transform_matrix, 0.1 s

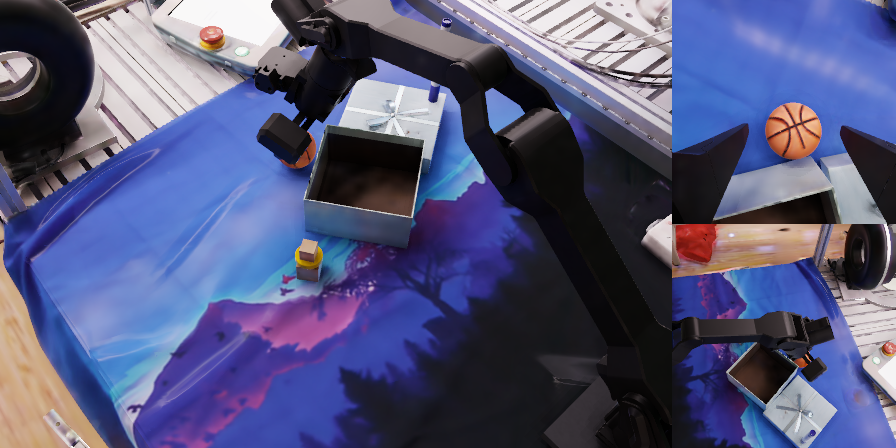R 576 16 62, 36 14 -92, 38 -92 0, 86. Camera 46 397 711, 45 -40 -80, -64 -76 1
matrix: 0.852 0.383 0.357 0.576 0.355 -0.924 0.145 0.016 0.385 0.003 -0.923 0.062; gripper: 0.086

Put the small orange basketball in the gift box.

matrix: 0.852 0.384 0.356 0.576 0.357 -0.923 0.142 0.016 0.384 0.006 -0.923 0.056; gripper: 0.085
